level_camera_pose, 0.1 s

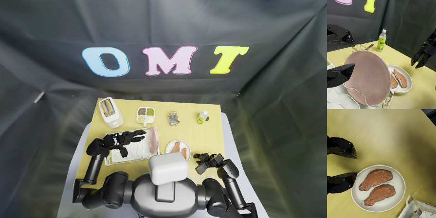R 251 1267 167, -34 93 14, -52 -31 80, 34. L -138 1111 318, 82 48 30, -32 83 -46, 41. Camera 1357, 0 90 43, 100 0 0
R563817292466593514448469580034 L466778329582548530468583454041

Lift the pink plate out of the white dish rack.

R555820291473596509430475567034 L473777329582555518450583475040
